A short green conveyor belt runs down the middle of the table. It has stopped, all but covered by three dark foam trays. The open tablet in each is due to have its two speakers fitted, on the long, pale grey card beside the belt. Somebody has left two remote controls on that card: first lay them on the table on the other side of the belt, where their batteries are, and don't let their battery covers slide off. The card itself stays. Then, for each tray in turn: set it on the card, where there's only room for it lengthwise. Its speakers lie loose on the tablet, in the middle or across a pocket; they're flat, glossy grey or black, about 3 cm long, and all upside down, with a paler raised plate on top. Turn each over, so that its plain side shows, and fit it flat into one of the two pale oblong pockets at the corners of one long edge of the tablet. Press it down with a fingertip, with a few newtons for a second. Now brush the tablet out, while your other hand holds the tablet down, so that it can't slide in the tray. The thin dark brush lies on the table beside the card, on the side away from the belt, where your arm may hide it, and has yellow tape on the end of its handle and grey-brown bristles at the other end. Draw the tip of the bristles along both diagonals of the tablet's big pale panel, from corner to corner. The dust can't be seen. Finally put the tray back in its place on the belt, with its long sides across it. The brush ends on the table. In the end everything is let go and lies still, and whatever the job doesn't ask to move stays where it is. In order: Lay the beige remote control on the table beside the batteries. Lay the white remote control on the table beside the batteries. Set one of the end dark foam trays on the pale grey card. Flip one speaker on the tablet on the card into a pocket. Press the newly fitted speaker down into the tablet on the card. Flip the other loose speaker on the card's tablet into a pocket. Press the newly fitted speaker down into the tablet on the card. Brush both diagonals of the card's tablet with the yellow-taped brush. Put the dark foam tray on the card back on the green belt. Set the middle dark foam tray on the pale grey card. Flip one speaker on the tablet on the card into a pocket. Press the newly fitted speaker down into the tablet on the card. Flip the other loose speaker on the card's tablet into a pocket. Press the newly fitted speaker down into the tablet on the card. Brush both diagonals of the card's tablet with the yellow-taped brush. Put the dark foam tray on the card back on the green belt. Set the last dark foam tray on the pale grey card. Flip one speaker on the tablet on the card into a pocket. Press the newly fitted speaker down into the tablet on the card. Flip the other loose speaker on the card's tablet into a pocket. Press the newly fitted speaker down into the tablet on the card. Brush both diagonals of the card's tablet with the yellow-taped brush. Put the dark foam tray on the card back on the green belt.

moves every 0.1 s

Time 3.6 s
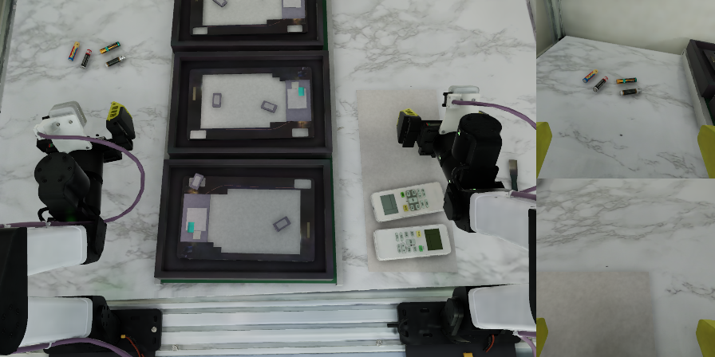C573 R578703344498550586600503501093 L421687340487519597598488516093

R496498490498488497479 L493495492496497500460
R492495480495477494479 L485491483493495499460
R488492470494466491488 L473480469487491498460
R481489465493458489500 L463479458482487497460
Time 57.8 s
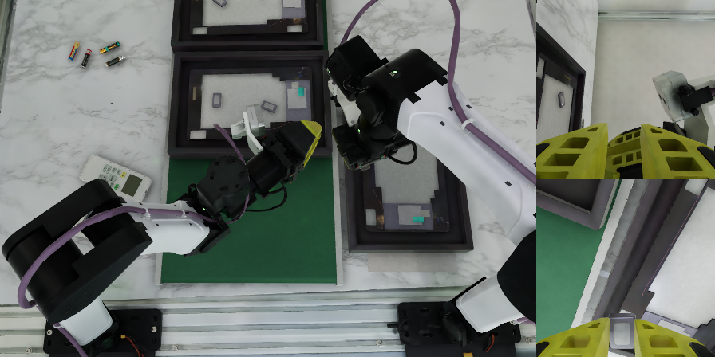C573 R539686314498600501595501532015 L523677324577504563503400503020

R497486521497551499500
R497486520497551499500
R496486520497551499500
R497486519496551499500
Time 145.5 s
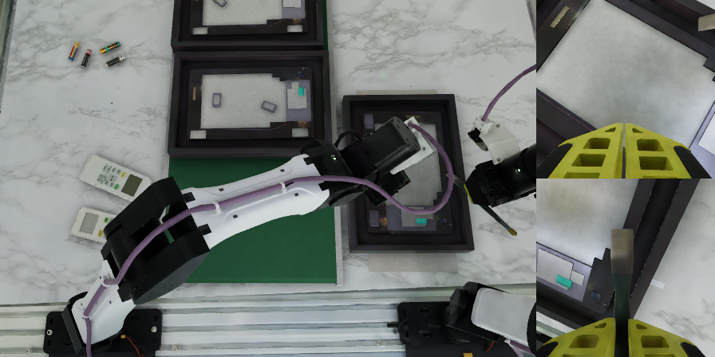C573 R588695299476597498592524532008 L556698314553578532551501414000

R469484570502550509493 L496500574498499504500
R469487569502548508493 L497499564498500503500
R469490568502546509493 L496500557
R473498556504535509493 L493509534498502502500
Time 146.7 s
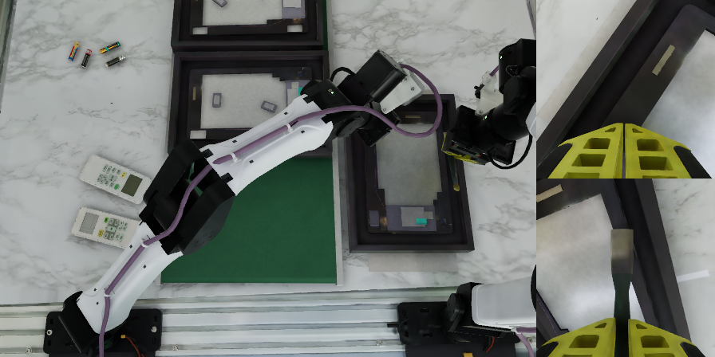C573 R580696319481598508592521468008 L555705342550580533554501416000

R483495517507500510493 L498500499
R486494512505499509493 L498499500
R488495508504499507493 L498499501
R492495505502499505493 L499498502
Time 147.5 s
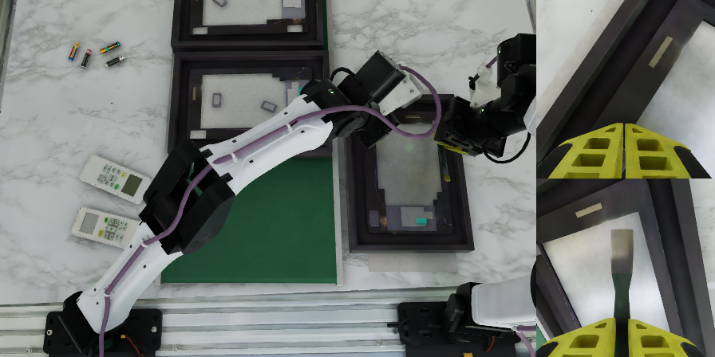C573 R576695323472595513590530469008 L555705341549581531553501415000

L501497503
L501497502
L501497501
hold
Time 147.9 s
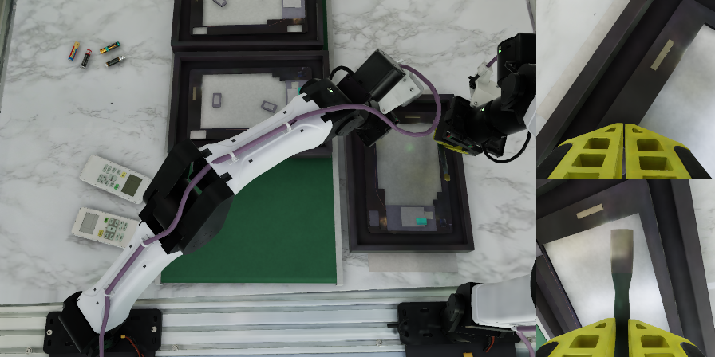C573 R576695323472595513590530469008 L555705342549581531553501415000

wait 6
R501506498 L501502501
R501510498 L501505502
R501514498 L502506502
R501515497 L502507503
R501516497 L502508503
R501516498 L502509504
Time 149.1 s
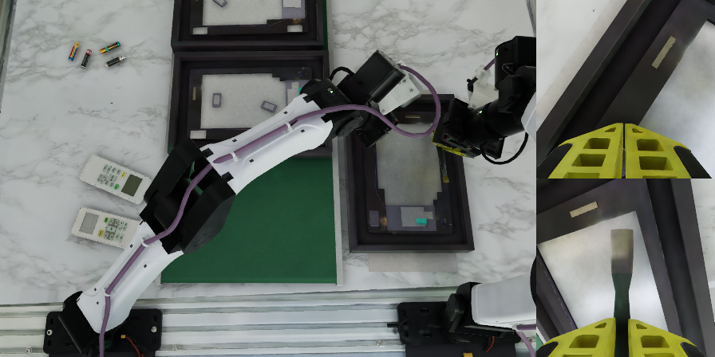C573 R576697323472595512590530469008 L555706342549582531553501415000

R501517498 L503507504
R501517498 L503507505
R501515498 L503506504
R501511499 L503504504
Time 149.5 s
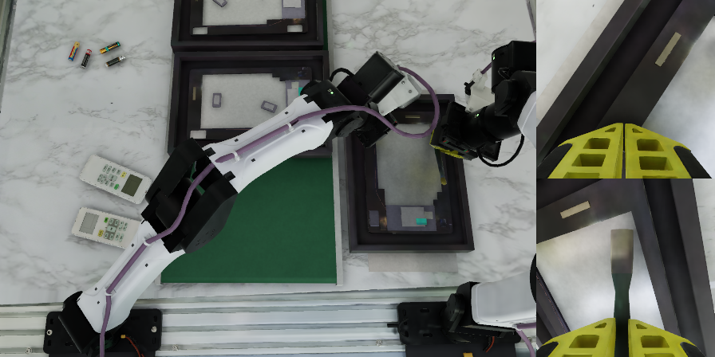C573 R576700323472595512590530469008 L555707342549582531553501415000

R501509498 L503503504
R501508498 L503502503
R501508497 L503503503
R501508496 L503503503
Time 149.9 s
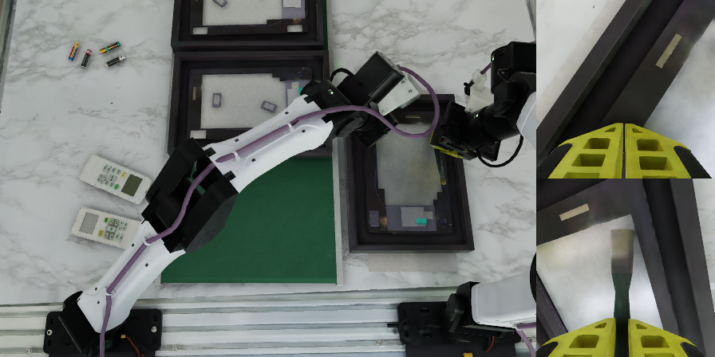C573 R576701323472595512590530469008 L555708342549581531553501415000

R501506497 L503502503
R501504498 L502501502
R501503498 L501501501
R501503498
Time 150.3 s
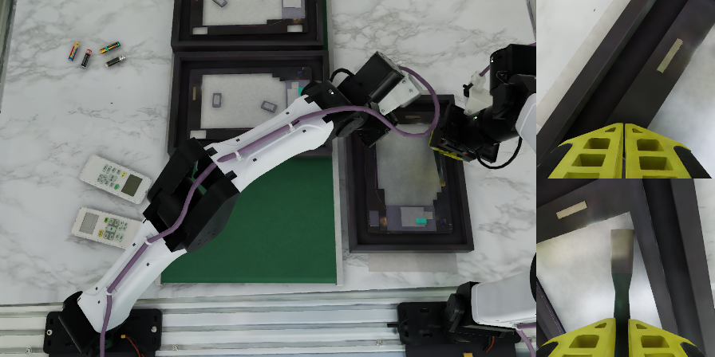C573 R576702323472595512590530469008 L555708343550581532553501415000

R501502498
R501502498
R501502498
R501502498
R501502498 L499502499
R501502498 L499504499
R501502498 L499505499
R501502498 L499507499
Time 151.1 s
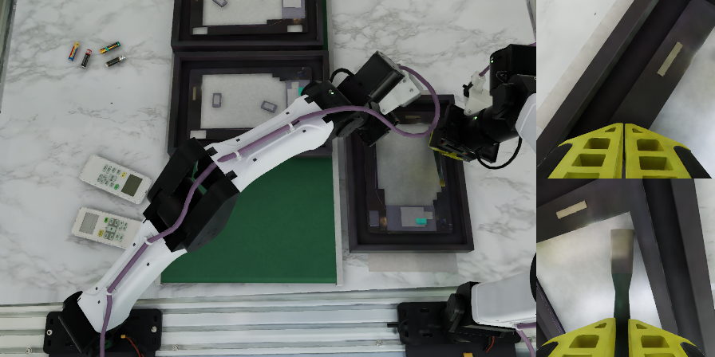C573 R576702323472595512590530470008 L556708343550580532553501415000

R501502498 L498509499
R501502498 L498511498
R501502498 L497513498
R501502498 L497514497
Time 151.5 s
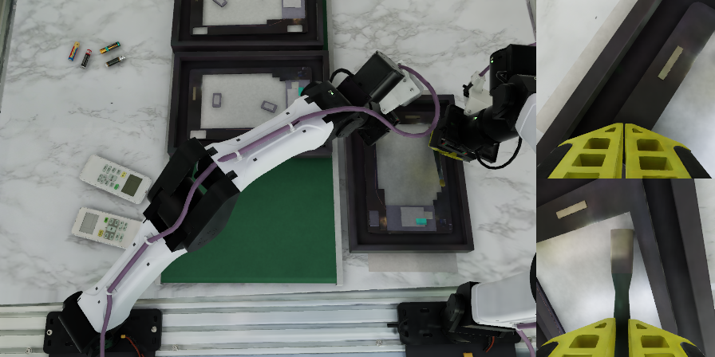C573 R576702323472595512590530470008 L556708344551580533553501415000

R501502498 L497514497
R501502499 L497515497
R501502498 L496516497
R501502498 L496517497
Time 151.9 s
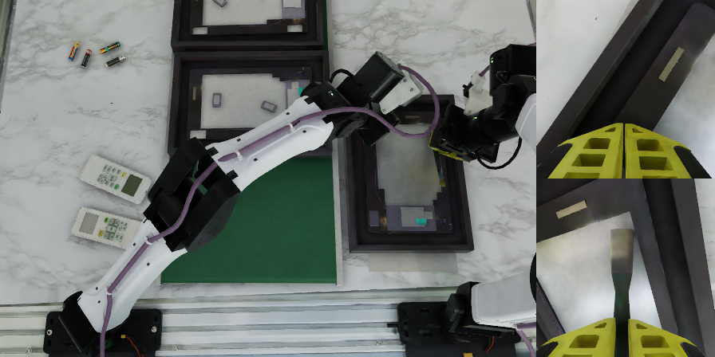C573 R576702323472595512590530470008 L556708344551579533553501415000

R501502498 L496517496498500503500
R501502499 L496518496498500503500
R501502498 L495519496498500503500
R501502498 L495520496498500503500
R501502499 L495520496498500503500
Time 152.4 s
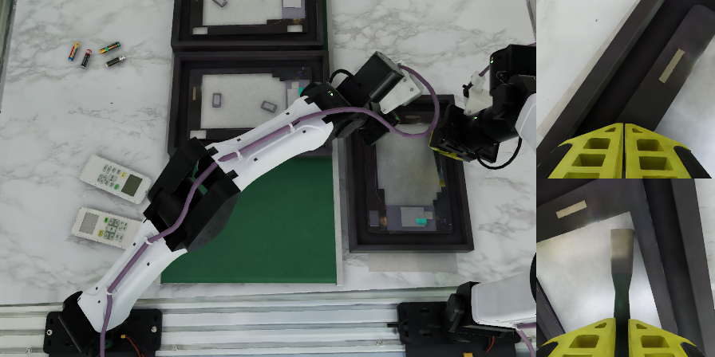C573 R576702323472595512590530470008 L557708344552579533553501415000

R501502499 L495521495498500503500
R501502499 L495521495497500503500
R496502491 L494520495497500503500
R491502484 L494521495497500504500
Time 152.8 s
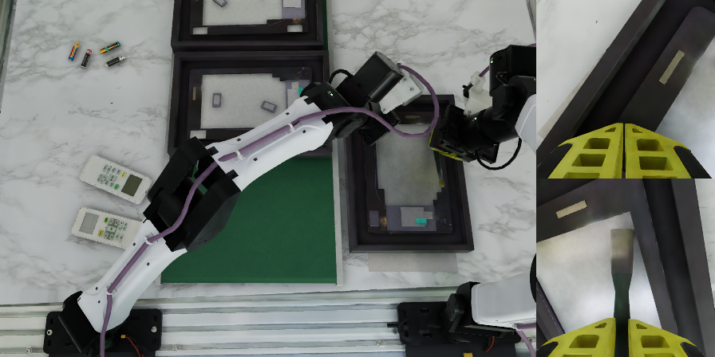C573 R576702323473595514591530470008 L557708344552579533553501415000

R485501477 L494522495497500504500
R481500472 L494522495497499504500
R477499466496501502493 L494522495497499504500
R478497465496502502493 L494522495497499504500
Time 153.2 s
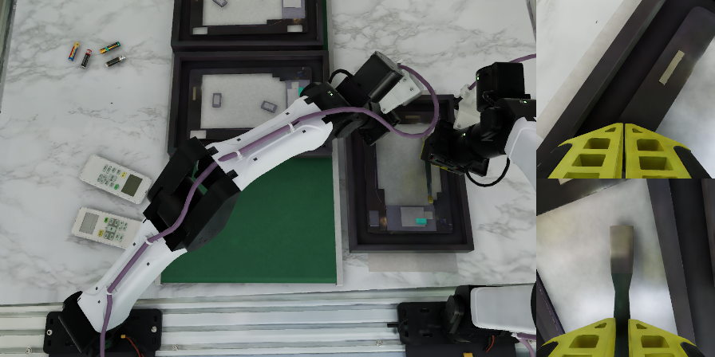C573 R572703317474595515592529473008 L557708344552578533553501415000

R479496466496503502493 L494522495497499504500
R480494468497504502493 L494523495497499504500
R481495470497504501493 L494523495497499504500
R482496470498504501493 L494523495497500504500
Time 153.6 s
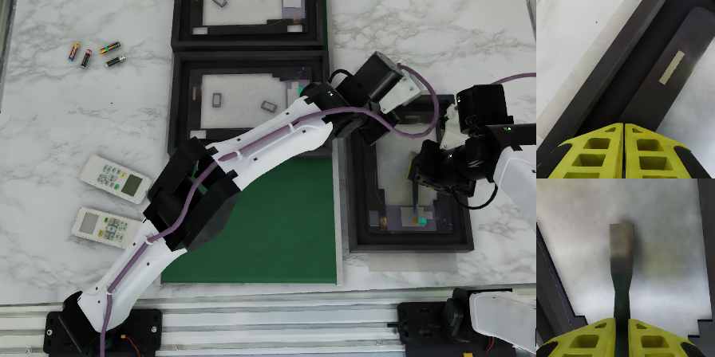C573 R566704308473595514592530473008 L557708344552578533553501415000

R483496471498504501493 L494523495497499504500
R484497471498504501493 L494523495497499504500
R484498472498504501493 L494522495497499504500
R484498472498505500493 L494522495497499504500
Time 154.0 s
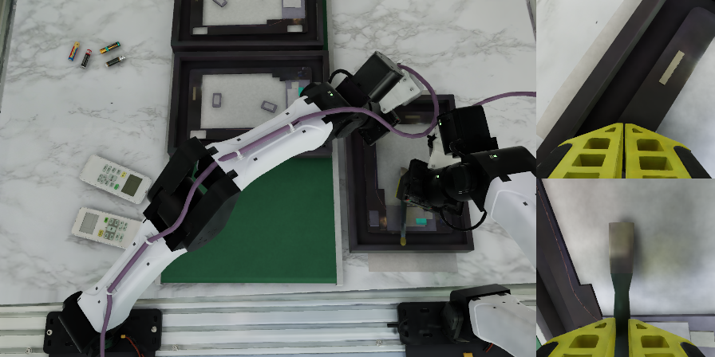C573 R560705300473595513592530474008 L557708344552578533553501415000

R484497472498505500493 L494522495497499504500
R484498473498505501493 L494522495497500504500
R486499473498505501493 L494522495497500504500
R487500474498506500493 L494522495497499504500
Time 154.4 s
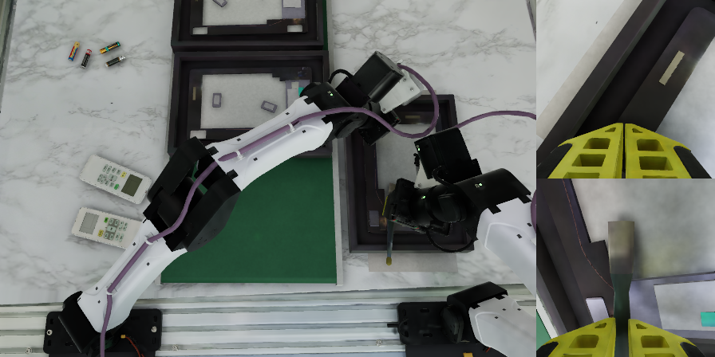C573 R554705293472595513592531475008 L557708344552578533553501415000

R491501480498506500493 L494522495497499504500
R493501482498506500493 L494521494497499504500
R494502484498506500493 L494521495497499504500
R493502482498505500493 L494521495497499504500
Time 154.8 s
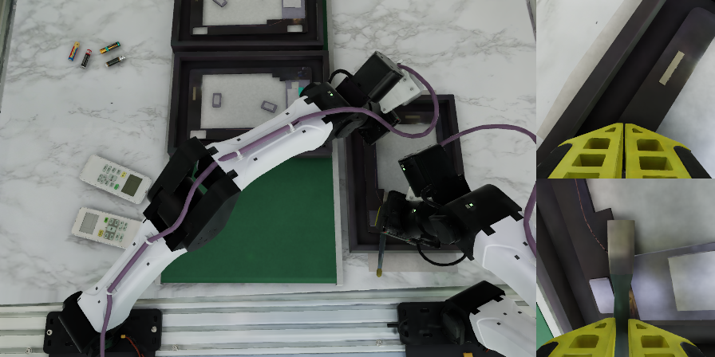C573 R551706289473595515592530474008 L557708344552578534553501415000

R494501483497504501493 L494521494497500504500
R496500484497504501493 L494521494497500504500
R496500484497504501493 L494521494497499504500
R495500482496503501493 L494521494497499504500
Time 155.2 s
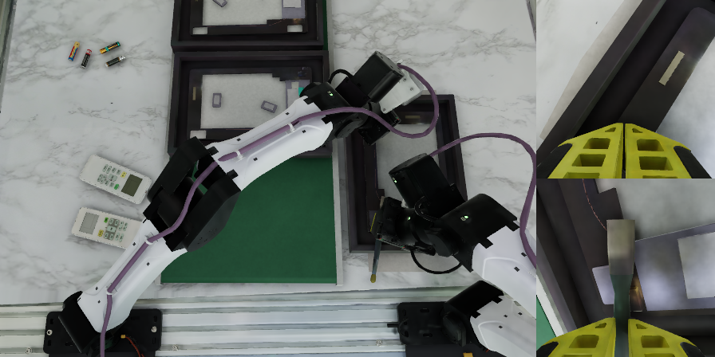C573 R550706287474595516592530473008 L557708345552578534553501415000

R495500482496503501493 L494521495497499504500
R496500483495503501493 L494520494497500504500
R498500485495503501493 L494520494497500504500
R500500487495503501493 L494520494497499504500
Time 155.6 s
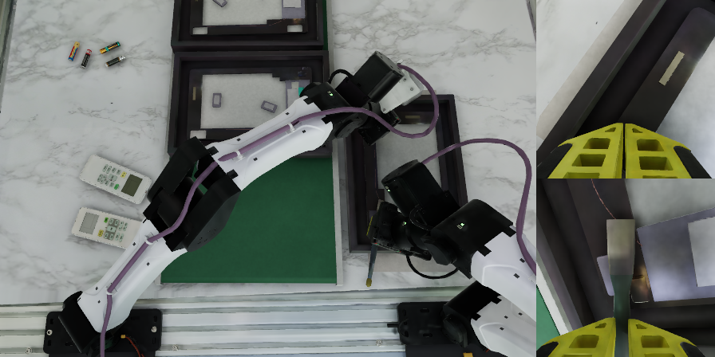C573 R548706285474595517591530472008 L557708345552578534553501415000

R500500487495502502493 L494520494497499504500
R501500487495501502493 L494520494497499504500
R500500500500500500493 L494520494497499504500
R500500500 L494520494497500504500
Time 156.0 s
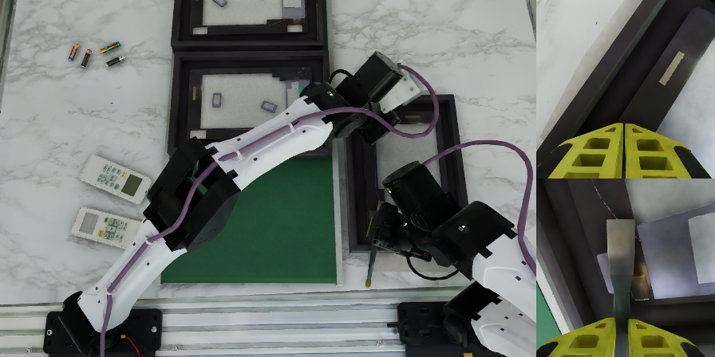C573 R548706285473595517591531472008 L557708345553578534553501415000

L494519494497500504500
L494519494497499504500
L494519494497499504500
L494519494497499504500
L494519494497499504500
L494519494497499504500
L494519494497500504500
L494519494497500504500
L494519494497499504500
L494519494497499504500
R501485501 L494511495497499504500
R501470501 L494503495497500504500
R521463507501499498493 L493490494497499504500
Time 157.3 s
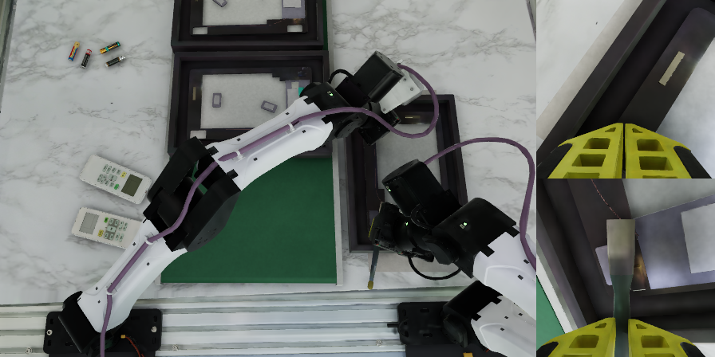C573 R549703284475596515591529472008 L557708344552578533553501415000

R539461515503497496493 L492477493497499504500
R562472521505495493493 L484461487498499504500
R571483519505489489493 L478446482
R573489518505484488493 L461434473
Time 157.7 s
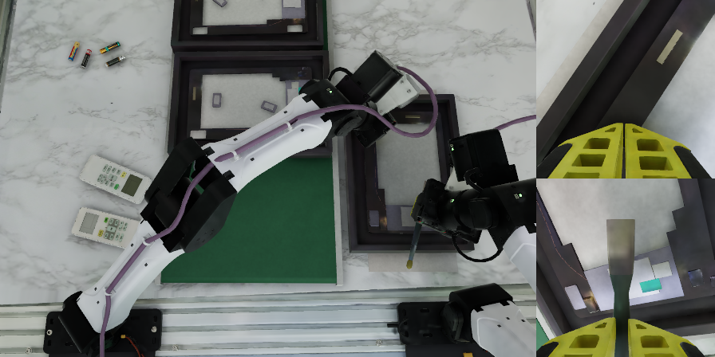C573 R565697291482597518591524465008 L554708342549582530553500415000

R571491520505480488493 L448420466502497499500
R571490524506479488493 L434420471506491496500
R572490527507479488493 L428429481510486493500
R574489529508479487493 L423445491512481492500
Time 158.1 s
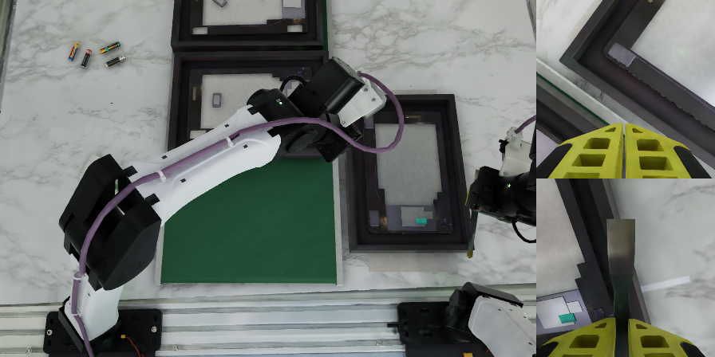C573 R592696296490598515595513473008 L531690329546583533557501418000

R577488533510480485493 L423455498513478491500
R566498531510482486493 L424458501514476491500
R556507528510485486493 L425456501515476490500
R537519521508489489493 L424453501516475490500
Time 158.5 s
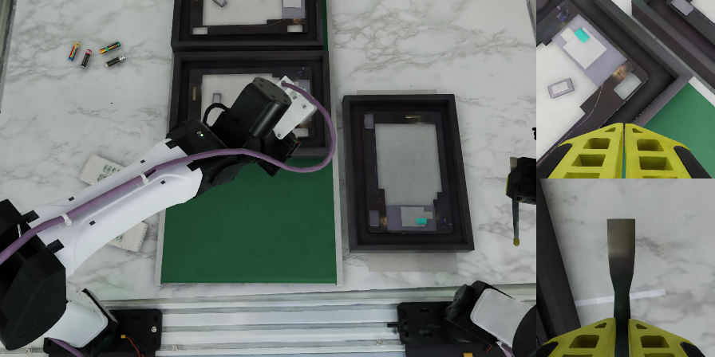C573 R608699302495598518599508485008 L506685326540578548572506431000

R526527517507492491493 L423454500516475490500
R517529511506495493493 L421457499515475490500
R515527509505497494493 L419461497514475491500
R516520510506498493493 L418464495514476492500
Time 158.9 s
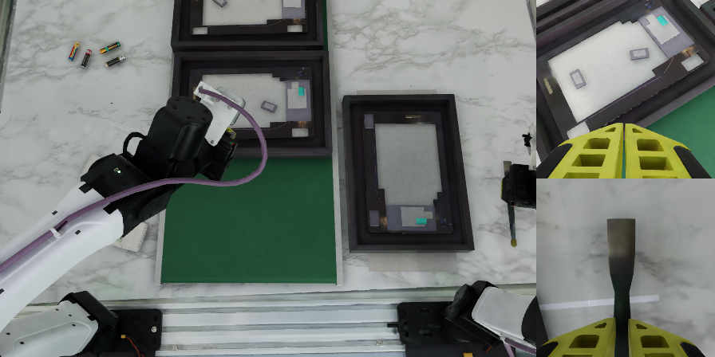C573 R609708303495598518599507490008 L480676324532569565587507450000

R516516511506499493493 L418466493513476493500
R515509510506499494493 L418469491512477494500
R514504509505500495493 L418473489511477494500
R513500508505500495493 L421480485509479496500
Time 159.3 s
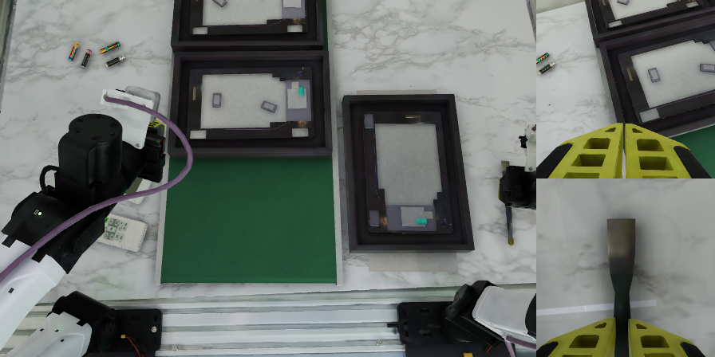C573 R610711304497598520599505491008 L453667324516557581597506476000

R512499506504500495493 L427484483507482496500
R511500504503500496493 L448488484505489497500
R511500503503500496493 L466492486503495498500
R509500502502500497493 L489497488
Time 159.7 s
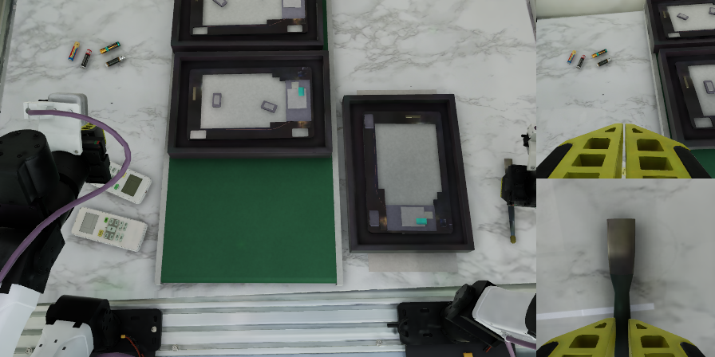C573 R612711305499597522599503490008 L434663321503552586600504495000

R506500502502499497493 L499500490
R503499502 L504499491501503500500
L503498491
L502497492
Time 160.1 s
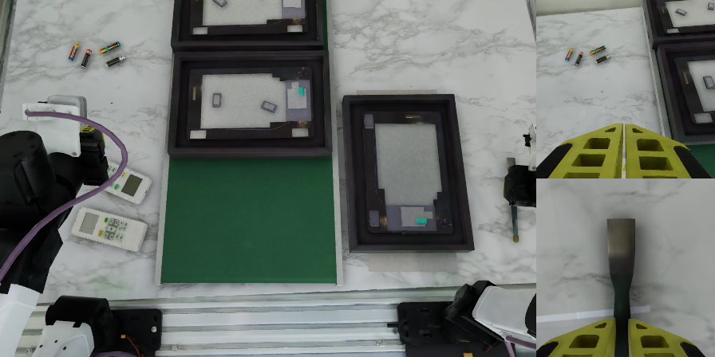C573 R613712306501597524600502491008 L434664321504552585600503493000

L502495492
L502496494
L501499496
L501502498
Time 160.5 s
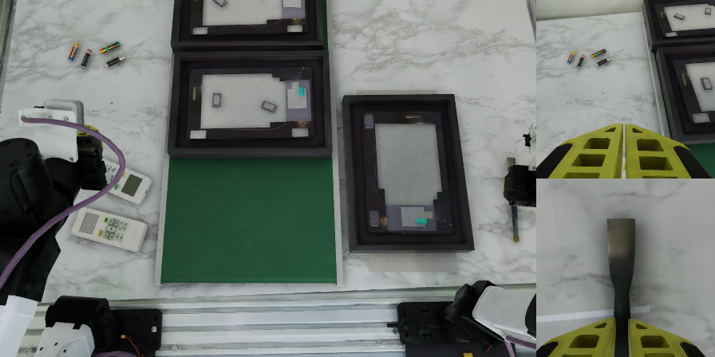C573 R613712306501597524600501492008 L434662319505551586600503493000

L500502499
hold
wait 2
R500502499
R500505499
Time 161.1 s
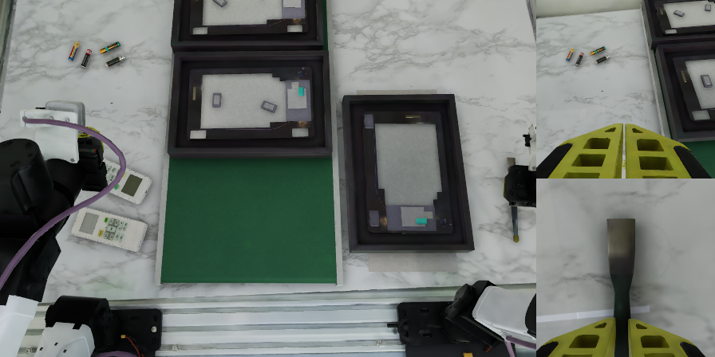C573 R613712306501597523600502491008 L434663319505551586600503492000

R501507499
R501508500
R502506501
R501505502
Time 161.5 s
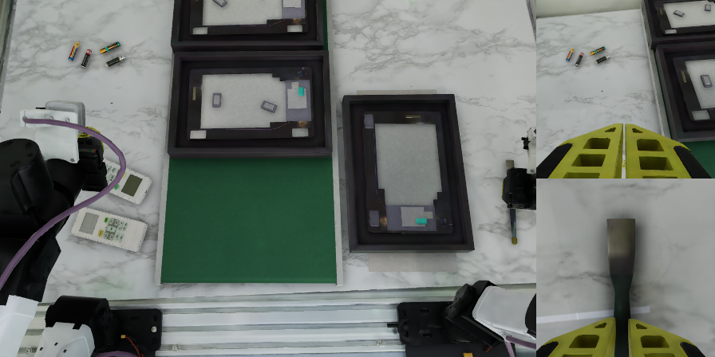C573 R613713305501597524600501491008 L434663319505551586600503492000

R501504501500500501519
R500504501499500501519
R500504500499500501515
R500504500
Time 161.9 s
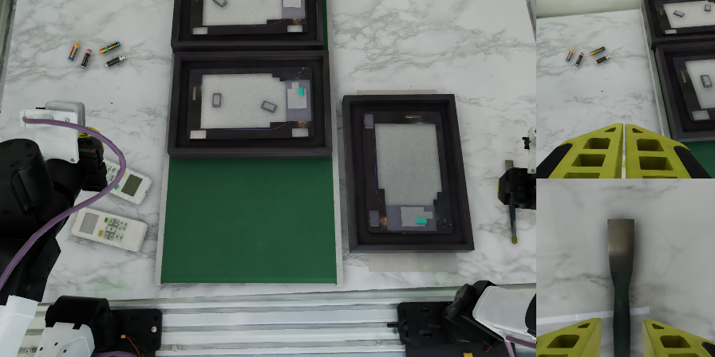C573 R614713305501597524600501491025 L434663319505551586600503492000

R499504500
R500503500
hold
hold
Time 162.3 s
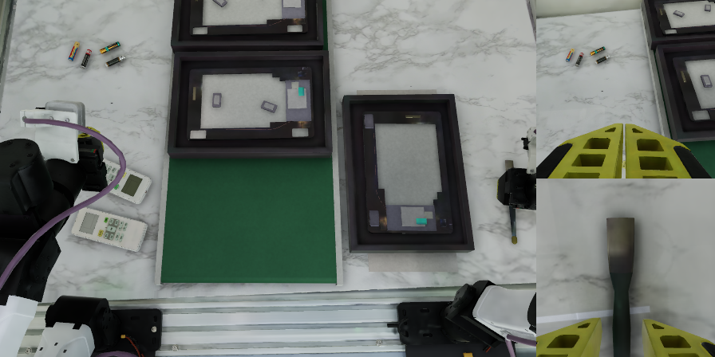C573 R614714305501597523600501491025 L434663319505551586600503492000

R500491500
R500482500
R500465500
R501448501
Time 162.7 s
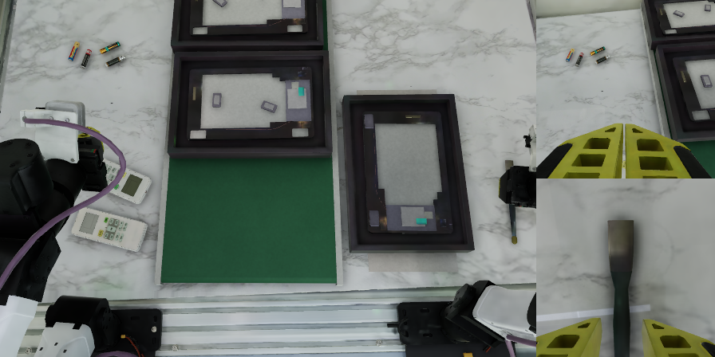C573 R614711306501597523600502491025 L434663319505551586600503492000

R491440509501491499518
R478441514500482500518
R462460519497471502510
R451475523496463502500
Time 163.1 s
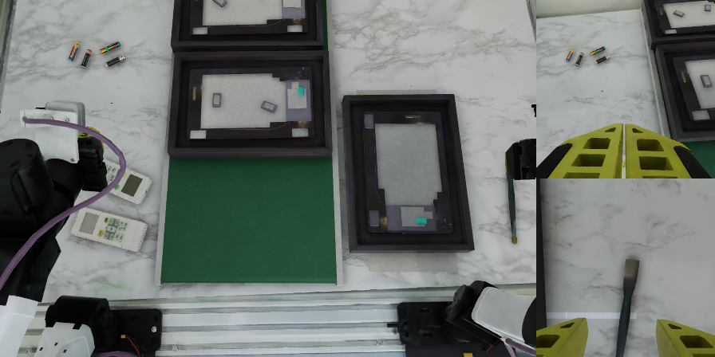C573 R611695314500596527600497509043 L434663319505551586600503492000

R447487526496459503500
R448492529496457504500
R449491532497457504500
R450488534499456503500
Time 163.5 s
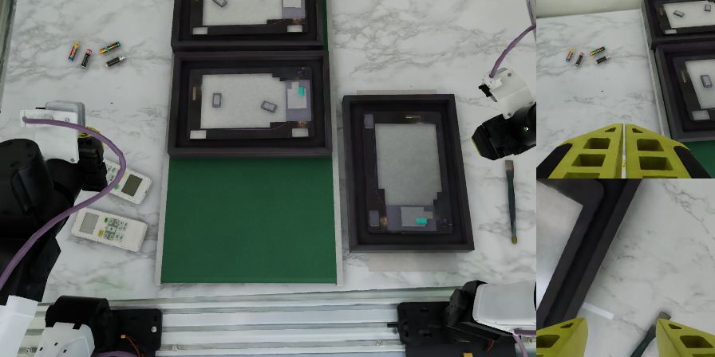C573 R597693326490597522587498550043 L434663319505551586600503492000

R449488533499456503500
R448488531498455504500
R449489530498455504500
R448490528497455504500
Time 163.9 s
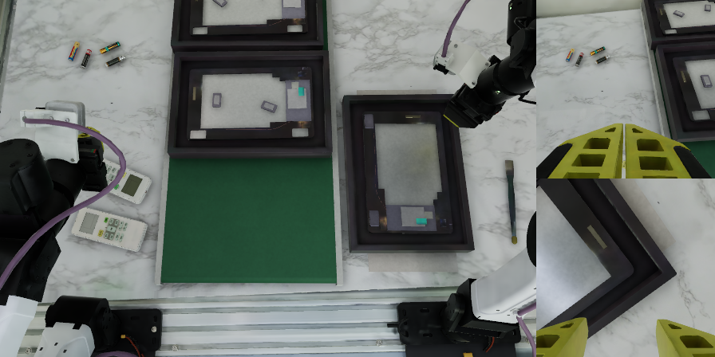C573 R583691341482597517556496583043 L434663319505551586600503492000

R448490525496455504500
R448490524495454503500
R454502516495459503500
R460514507494465503500
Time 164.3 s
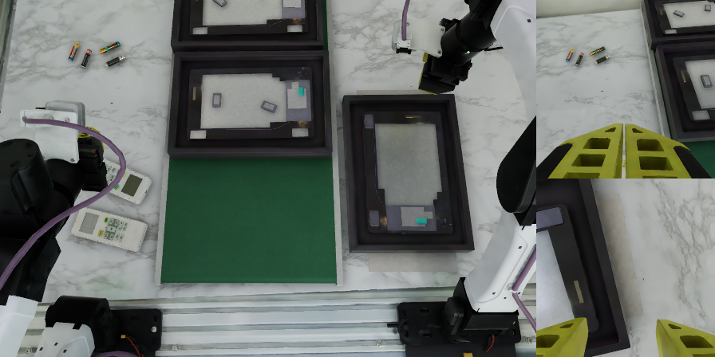C573 R570691355478597510517494598043 L434663319505551586600503492000

R473521493492477503500
R483521490493486503500
R488511489495492504500
R490504490496495504500
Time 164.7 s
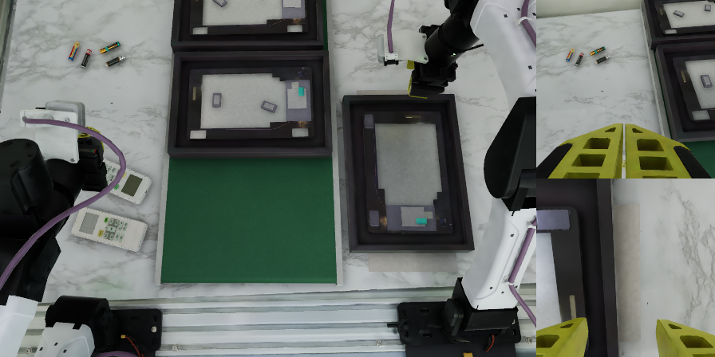C573 R567696355477597503503497600043 L434663319505551586600503492000

R490502491496497504500
R490502492496498504500
R490502492496498503500
R490502492496499503500
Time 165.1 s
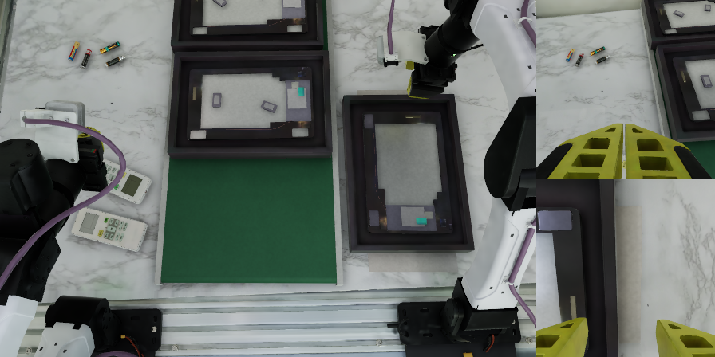C573 R566696354477597503501497600043 L434663319505551586600503492000

R491502492496499503500
R493502492496499502500
R496502493496500501500
R499502494496500500500
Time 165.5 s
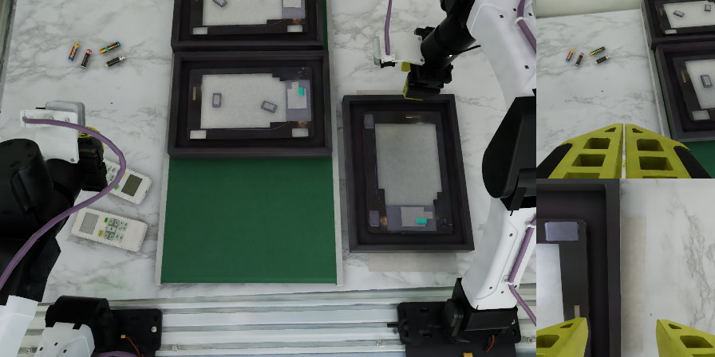C573 R564697353474597501500499600043 L434663319505551586600503492000

R500501495
R500499498
R500498500
R500497501
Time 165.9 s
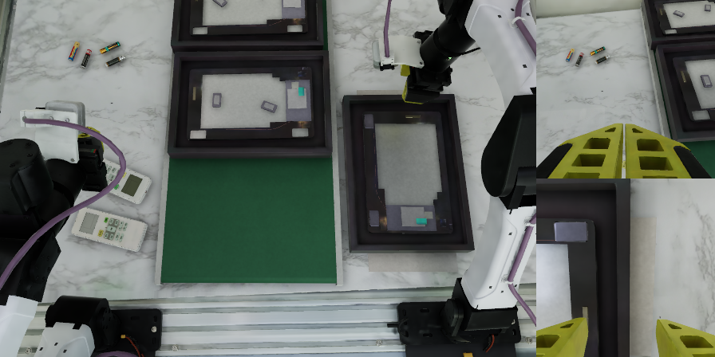C573 R564697352474597498500502600043 L434663319505551586600503492000

R501497502
R501497503
R501497503
R501498503
R501499502
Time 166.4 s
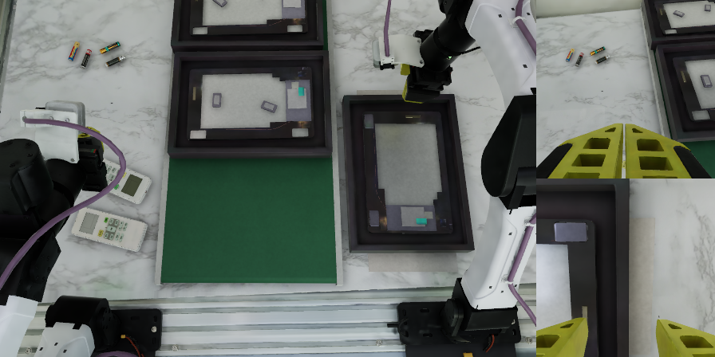C573 R564697352474597498500502600043 L434663319505551586600503492000

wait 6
R499508503
R498517505
R498523505
R498528504
R498525502
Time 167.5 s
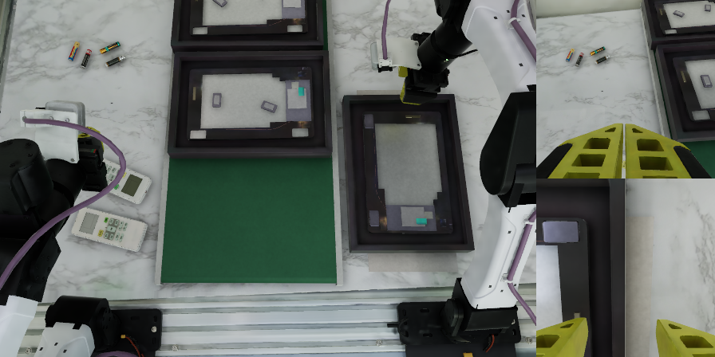C573 R564701353474597498500502600043 L434663319505551586600503492000

R498522502
R498519502
R499519501
R499518500501500500487
